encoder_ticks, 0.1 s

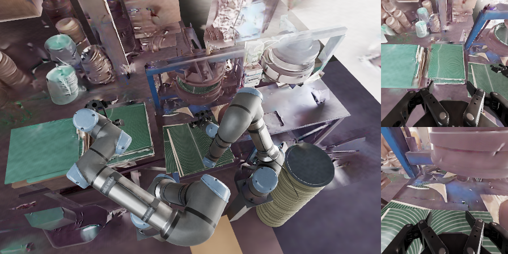R joints -45 -124 -137 32 63 27, 558 -118 36, 74 9 -67, 12 -99 0, 88. L joints -45 -54 -111 -85 71 41, 375 373 425, 47 0 -88, 1 -100 1, 88. Camera -231 138 1261, 52 -13 -85, -26 -97 0
1533,637,489,2415,2764,2354,88,1540,1435,783,1081,2852,2511,88

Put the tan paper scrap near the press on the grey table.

1524,632,497,2420,2777,2337,82,1540,1435,783,1081,2852,2511,88
